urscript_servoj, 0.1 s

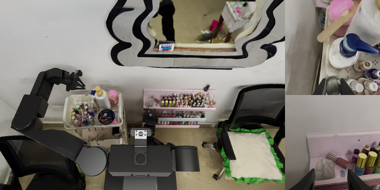R joints -10 9 58 -113 27 -63 53, 384 -70 148, 98 -13 -14, -13 -99 -2, 39. L joints 108 -65 -105 70 114 -76 -68, 430 352 345, 10 -63 -77, -99 -17 1, 16. Camera -171 -1 1218, 53 -1 -85, 1 -100 1
servoj([-0.1824, 0.1630, 1.0146, -1.9687, 0.4695, -1.0985, 0.9266]) # right
rq_move(156) # right
servoj([1.8807, -1.1416, -1.8268, 1.2171, 1.9824, -1.3211, -1.1901]) # left
rq_move(214) # left

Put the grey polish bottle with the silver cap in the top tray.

servoj([-0.0898, 0.0002, 0.9096, -1.7058, 0.6173, -1.2808, 0.8876]) # right
rq_move(154) # right
servoj([1.8780, -1.1608, -1.8116, 1.2440, 1.9624, -1.3131, -1.1730]) # left
rq_move(255) # left
